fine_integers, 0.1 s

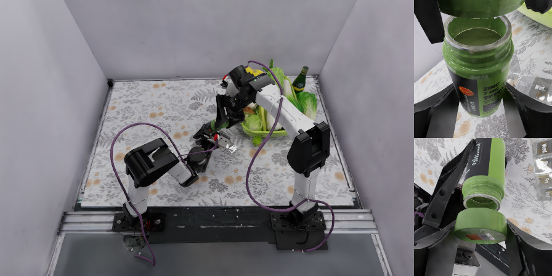R 322 -25 196, 10 55 -83, 28 -81 -51, 49. L 353 26 120, 95 -32 7, -23 -80 -56, 49. Camera -197 11 943, 52 3 -85, 0 -100 -3
32228,-2510,19633,-25437,-3267,-2388,4869,35271,2600,12005,-18093,8947,-21390,4914

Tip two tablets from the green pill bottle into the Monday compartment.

32176,-2017,18946,-25413,-3331,-2005,716,35271,2600,12005,-18093,8947,-21390,637
